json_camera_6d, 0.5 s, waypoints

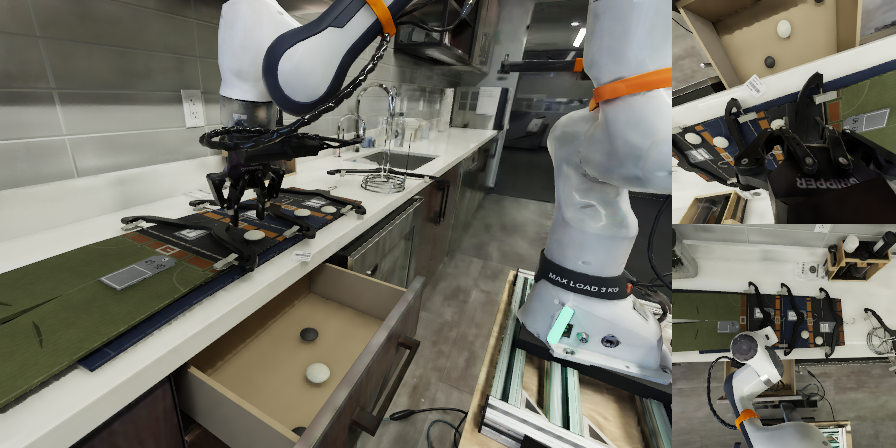R -167 -13 616, -14 87 48, -75 23 -62, 49. Camera 523, 3 -93 -37
{"arm": {"position": [-0.167, -0.013, 0.616], "rotation": [0.645, 0.444, -0.621, -0.752, 0.225, -0.620], "gripper": 0.049}}

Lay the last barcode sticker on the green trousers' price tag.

{"arm": {"position": [-0.099, 0.003, 0.642], "rotation": [0.090, 0.422, -0.902, -0.994, -0.013, -0.105], "gripper": 0.060}}
